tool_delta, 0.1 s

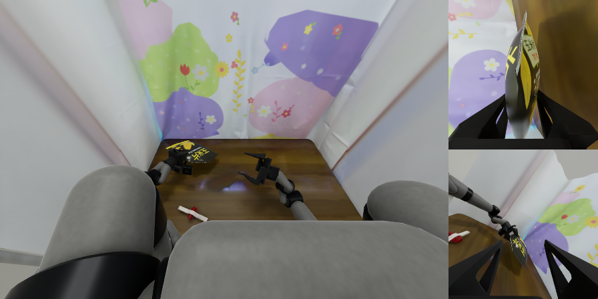R 81 437 344, -94 -28 20, 33 -59 73, 75. L -191 553 488, 49 33 80, -16 94 -29, 45. Base. Camera 638, 1 72 69, 100 -1 0

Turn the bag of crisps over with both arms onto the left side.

R499496500495497510499 L496511503499497500498 B500500500
